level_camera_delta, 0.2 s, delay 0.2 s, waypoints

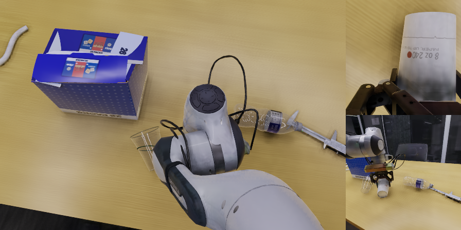R 69 956 245, 1 100 -4, -92 -1 -39, 76. Camera 989, 0 94 34, 100 0 0

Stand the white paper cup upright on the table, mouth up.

R502500500500499500499
